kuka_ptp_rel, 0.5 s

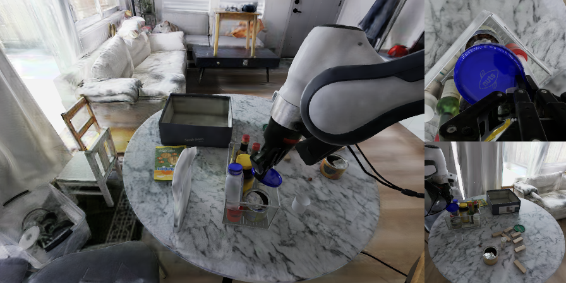R joints 37 4 -27 -127 14 138 2, 554 122 206, 8 15 -99, 4 99 15, 3. Camera 371 456 600, 58 -51 -64, -63 -78 5

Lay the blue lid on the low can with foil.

PTP_REL {A1 0.06, A2 0.15, A3 -0.01, A4 0.24, A5 -0.04, A6 -0.50, A7 0.00}
GRIP(0.0)
